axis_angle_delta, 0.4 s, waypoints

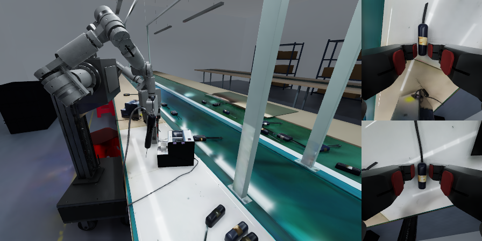R 349 -165 17, 0 0 -100, -9 -100 0, 55. L 319 73 22, -1 1 -100, -80 -61 0, 43. Camera 408 -1085 527, 11 92 -38, 99 -12 0

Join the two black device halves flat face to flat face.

right position: -0.3 -0.2 -0.1; rotation: -0.60 0.75 0.28 0.3; gripper: 4.5
left position: 0.1 0.0 0.2; gripper: 1.7
